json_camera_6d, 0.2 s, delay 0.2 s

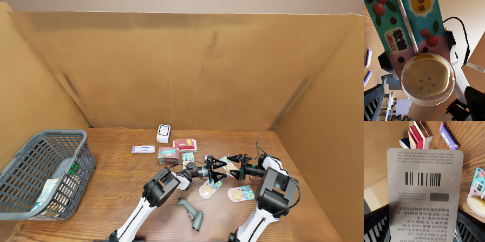R 270 251 823, -86 -5 51, 9 96 25, 77. L 231 267 791, 98 -12 -14, -17 -86 -48, 97. Camera 913, 1 -71 -71
{"right": {"position": [0.270, 0.251, 0.823], "rotation": [0.508, -0.258, 0.822, 0.092, 0.965, 0.246], "gripper": 0.077}, "left": {"position": [0.231, 0.267, 0.791], "rotation": [0.064, -0.496, 0.866, -0.174, -0.860, -0.479], "gripper": 0.097}}

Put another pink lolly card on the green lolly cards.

{"right": {"position": [0.270, 0.251, 0.823], "rotation": [0.508, -0.259, 0.821, 0.095, 0.965, 0.246], "gripper": 0.072}, "left": {"position": [0.238, 0.264, 0.791], "rotation": [0.049, -0.483, 0.874, -0.183, -0.865, -0.468], "gripper": 0.097}}
